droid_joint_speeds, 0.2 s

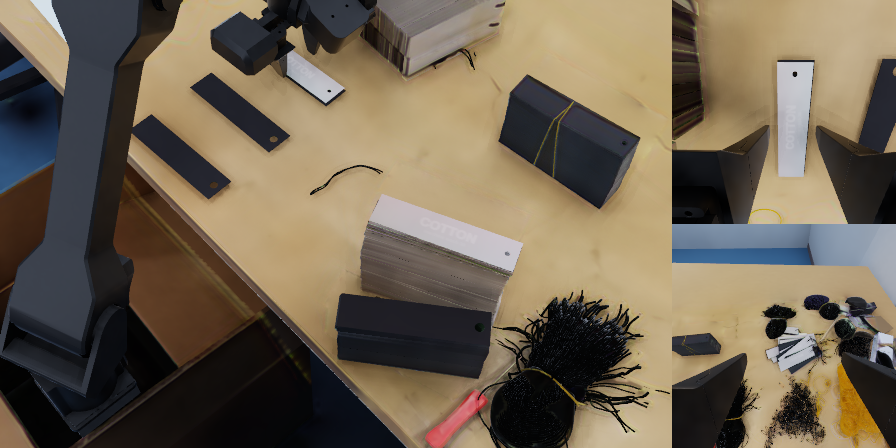R joints 1 69 73 -43 1 -1, 353 -207 297, 78 0 -62, 1 -100 2, 86. L joints 23 127 96 -60 0 109, 385 373 23, -1 1 -100, -100 -7 1, 43. Camera -38 -146 725, 37 39 -84, 74 -68 0

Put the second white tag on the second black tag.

[0.00, 0.00, 0.00, 0.00, 0.00, 0.00, 0.00, -0.11, -0.23, 0.09, -0.33, 0.00, -0.10, 0.48]
